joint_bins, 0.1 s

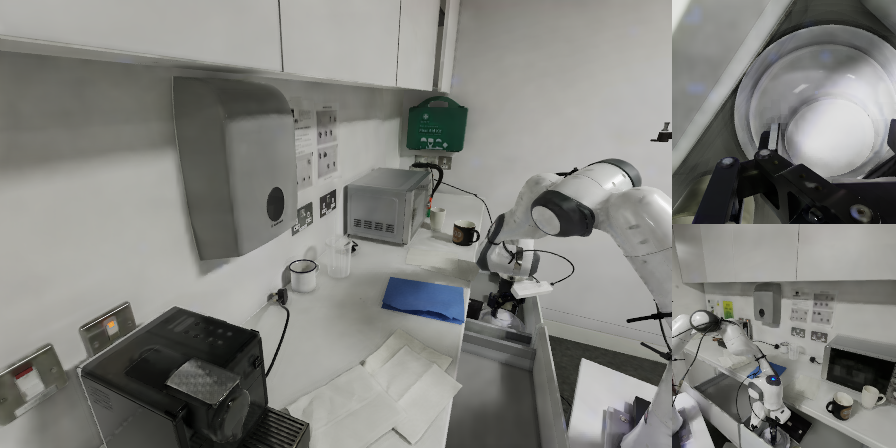R joints -4 42 -36 -120 47 147 -38, 408 -383 -147, 0 0 -100, 58 82 0, 81. Camera 223 785 601, 61 -71 -36, -76 -65 -1

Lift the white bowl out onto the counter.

128 128 128 128 128 128 128 238
